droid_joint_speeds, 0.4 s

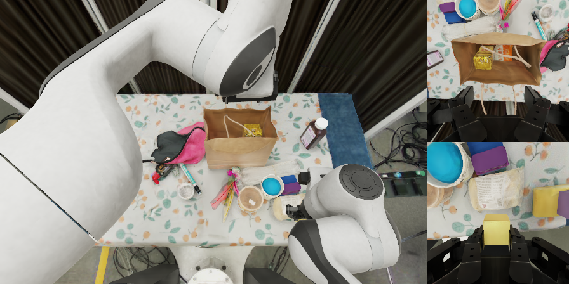R joints 19 -31 -30 -171 -23 136 -30, 281 -273 140, -9 -1 -100, -5 -100 1, 29. L joints -29 9 -4 -97 4 110 97, 537 -81 366, 8 0 -100, -7 100 0, 70. Camera 206 -37 874, 38 4 -92, 4 -100 -3

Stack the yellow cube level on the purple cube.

[-0.22, -0.08, -0.25, 0.08, -0.23, -0.08, -0.40, 0.88, 0.00, 0.00, 0.00, 0.00, 0.00, 0.00, 0.00, 0.18]
